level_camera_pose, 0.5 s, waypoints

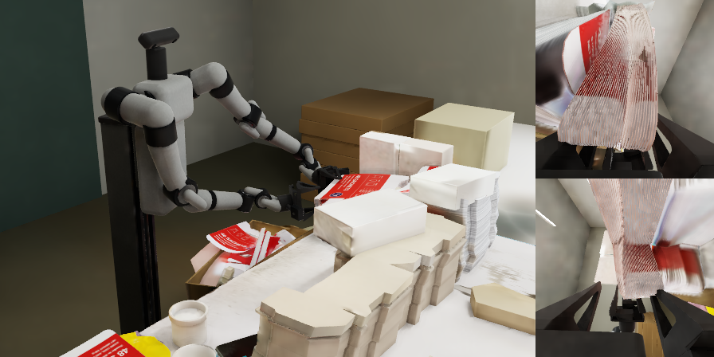R 169 773 1919, 98 -9 16, 8 100 3, 76. L 254 771 2025, 51 -3 -86, -9 -100 -1, 62. Camera 881, 0 34 94, 100 0 0
R542693730598491516508600503076 L563693756551497414491400499062

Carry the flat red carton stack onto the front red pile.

R527696722598493517507600503076 L563693756551498414492400498090
